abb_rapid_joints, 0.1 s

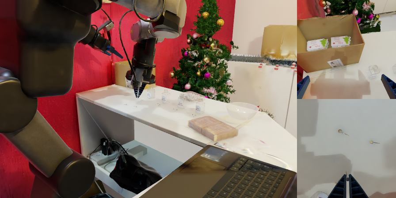R joints -75 -31 78 -77 104 -59 -61, 409 30 36, 7 26 -96, -58 80 17, 4. L joints -5 10 5 -137 -163 -79 -88, 441 214 184, 81 -13 -58, -16 -99 0, 101. Camera -386 -770 383, 70 65 -31, 68 -73 0
T_ROB_R: MoveAbsJ [-75.2,-30.9,78.1,-76.8,103.6,-59.4,-61.0], vmax, fine, tool0;
T_ROB_R: g_MoveTo 3.5;
T_ROB_L: MoveAbsJ [-5.3,10.2,4.9,-136.7,-163.3,-79.4,-88.1], vmax, fine, tool0;
T_ROB_L: g_MoveTo 101.0;

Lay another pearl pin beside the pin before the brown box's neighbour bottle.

T_ROB_R: MoveAbsJ [-70.3,-31.0,70.4,-72.0,104.1,-59.1,-47.0], vmax, fine, tool0;
T_ROB_R: g_MoveTo 0.0;
